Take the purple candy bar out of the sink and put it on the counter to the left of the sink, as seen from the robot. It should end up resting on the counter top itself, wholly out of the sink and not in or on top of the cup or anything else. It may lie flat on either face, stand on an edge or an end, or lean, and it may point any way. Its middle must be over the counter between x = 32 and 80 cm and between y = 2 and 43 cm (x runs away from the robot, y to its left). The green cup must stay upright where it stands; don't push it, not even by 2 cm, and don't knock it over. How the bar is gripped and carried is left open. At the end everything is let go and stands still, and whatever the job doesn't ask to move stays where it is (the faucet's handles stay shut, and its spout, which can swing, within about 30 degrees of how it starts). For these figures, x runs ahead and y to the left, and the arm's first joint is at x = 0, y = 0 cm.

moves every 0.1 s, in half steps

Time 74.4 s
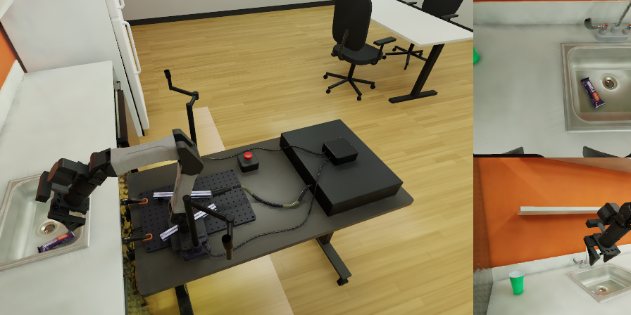C545 R368700369432569477468499595072

R483520510501498498500
R466542520502496494500
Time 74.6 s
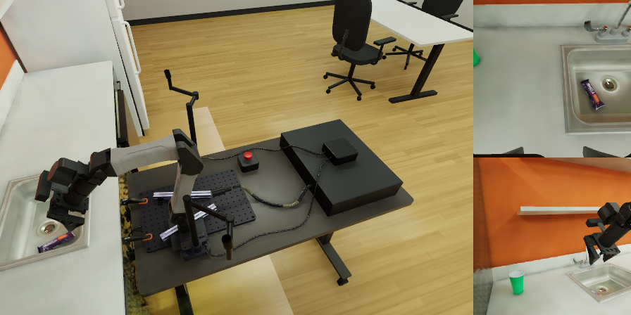C545 R366699370430568477468499595072

R438578542504490488500
R422614557508484479500
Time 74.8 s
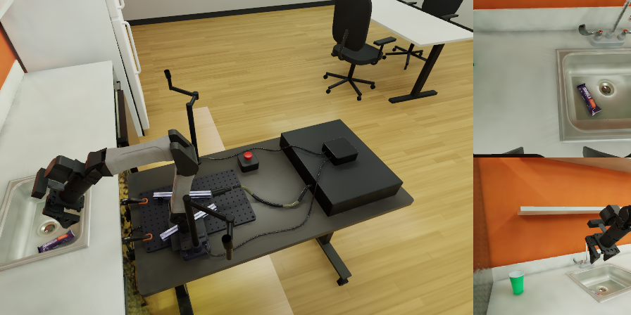C545 R360703374430568478469499595072

R414628569510478475500
R414624569510474475500
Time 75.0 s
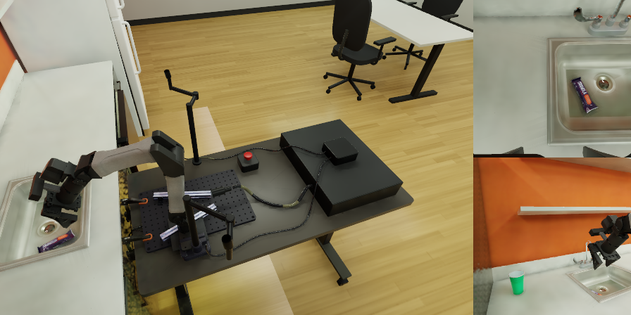C545 R353714381436574478467499594072

R408604567508472481500
R399588565507472487500
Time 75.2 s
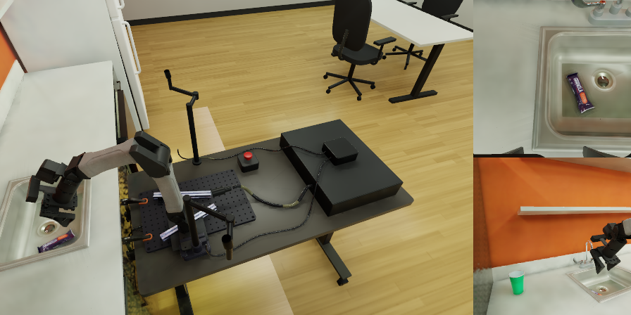C545 R345722387442578477463500593072

R400592564505472489500
R403602563505474486500
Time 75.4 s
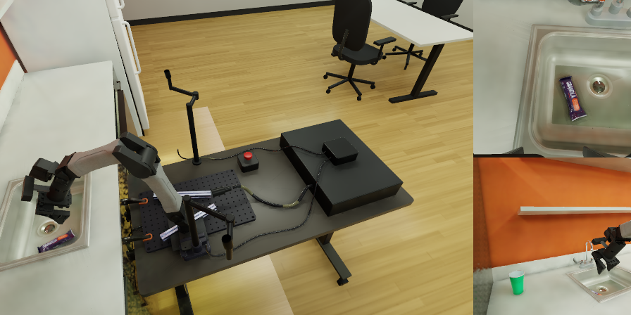C545 R335728393444579475458499591072

R413622553504474484500
R420634546506476482500
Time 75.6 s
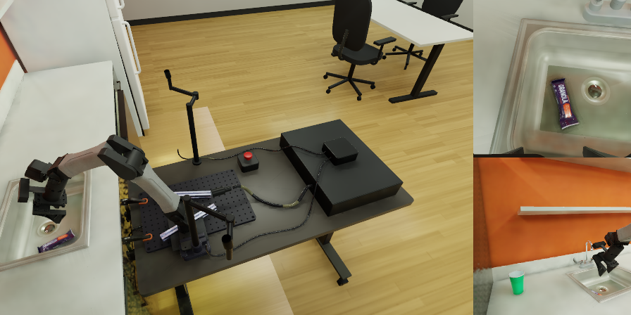C545 R327736398448581474454499589072

R432648530506476482500
R439656520506476482500
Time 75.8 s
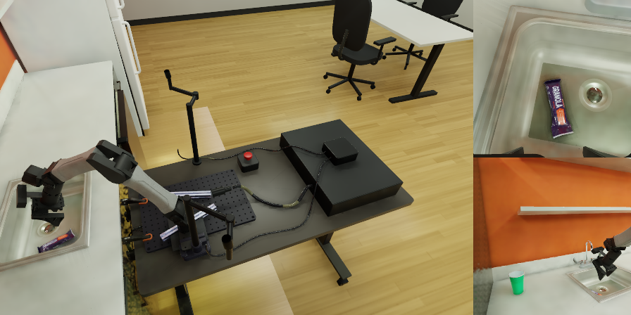C545 R320747401452584473450499586072

R457648508506480482500
R470638501504482484500
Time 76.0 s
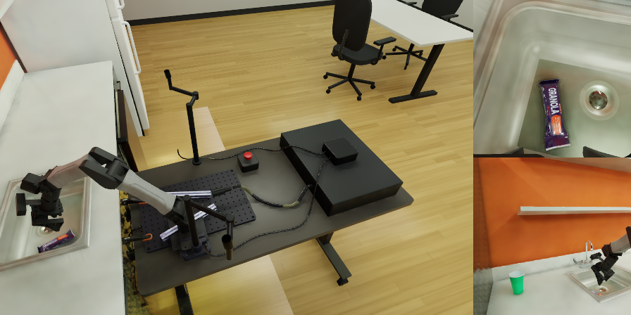C545 R315758401457586472446500584072

R484612496502488487500
R490592493501492491500
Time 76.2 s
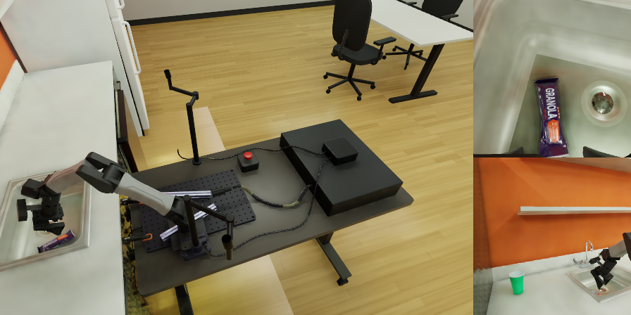C545 R313765402459587472444501583072

R499570492500494493500
R500558490499496494500
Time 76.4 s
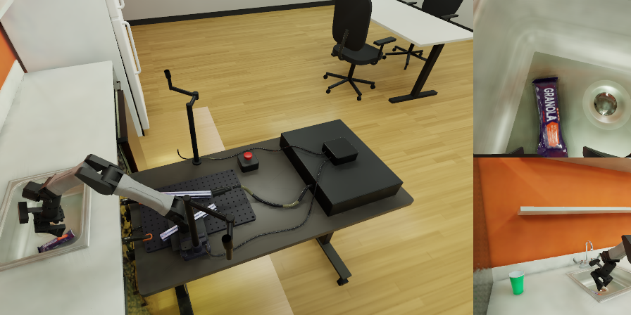C545 R313768402459587472444501583072

R503550490499496494500
R505546489499496494500
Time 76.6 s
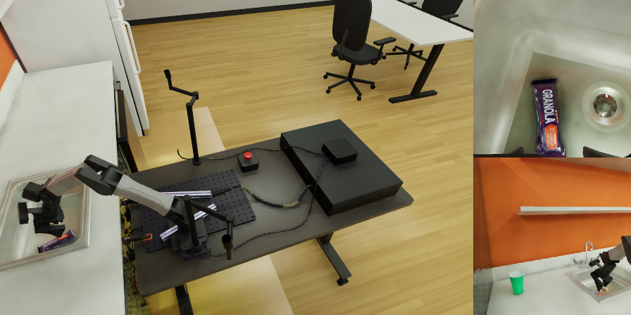C545 R312768402459587472444500583072

R508542489499496494500
R510542490500496493500
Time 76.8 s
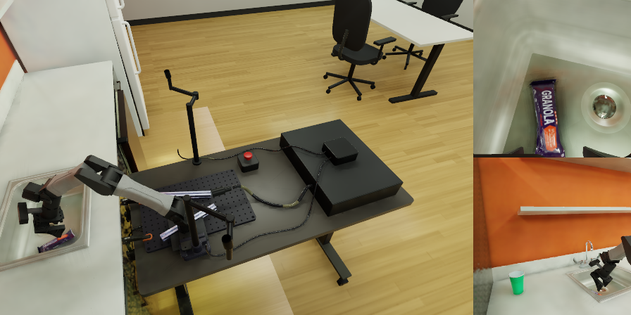C545 R311769402458586472444500583072

R513542489499496492500
R513542489499496492500
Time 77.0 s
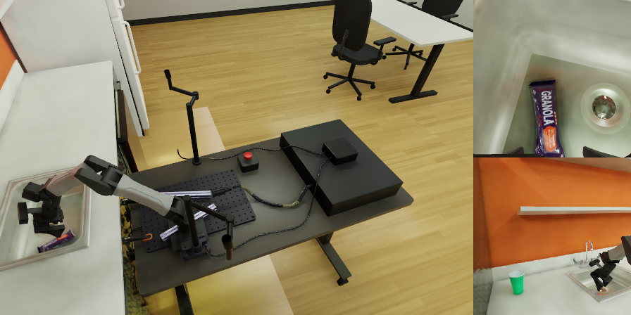C545 R311769402458586472444500583072

R515542489499496492500
R515536489499496492500
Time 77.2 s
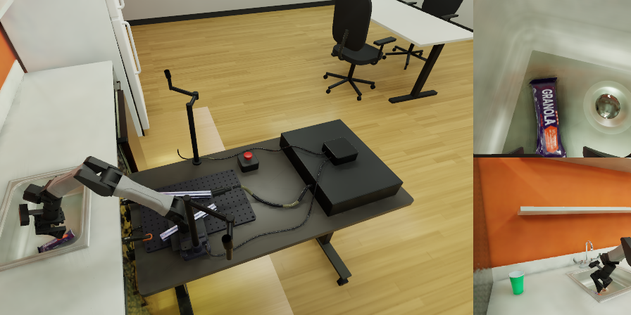C545 R312772402460587472444501583072

R510522490499496494500
R505510494
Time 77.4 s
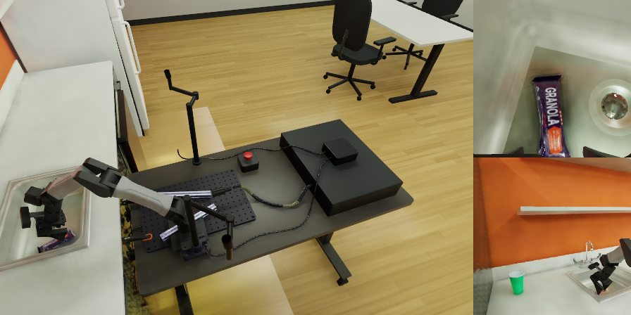C545 R313774401461588471443502582072

hold
hold
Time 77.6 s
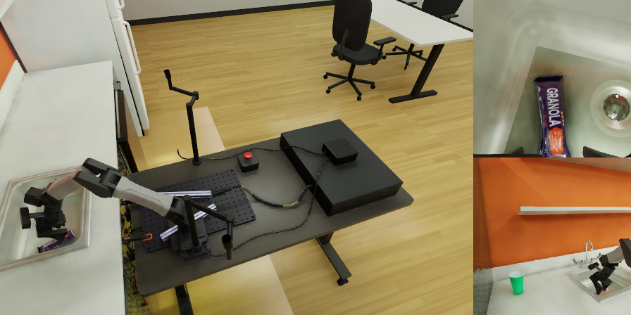C545 R313774400462588471442502582072

hold
hold
hold
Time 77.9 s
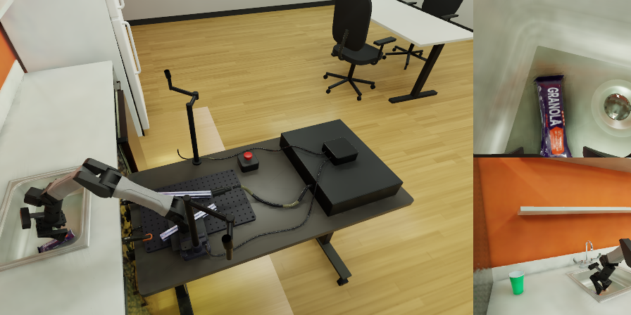C545 R313774400462588470442502582072

hold
R494504495
R485510489
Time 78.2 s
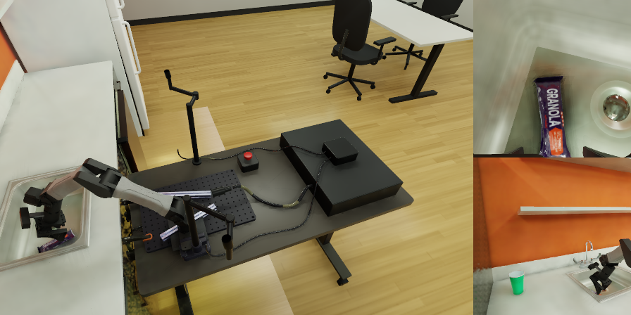C545 R312774400462587470442502582072

R475528480500504500500
R469542471
